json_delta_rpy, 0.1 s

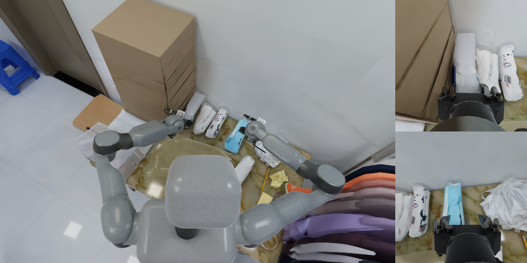R 563 -338 165, 44 -10 -89, -49 -86 -14, 77. L 690 19 133, 64 -22 -74, -38 -92 -6, 56. Camera -103 -16 1359, 50 -2 -87, 0 -100 2

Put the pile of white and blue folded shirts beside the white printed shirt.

{"left": {"position": {"x": -3.4, "y": -6.2, "z": 0.1}, "rotation": {"roll": 0.2, "pitch": -0.1, "yaw": 0.3}, "grip": 0.16}}
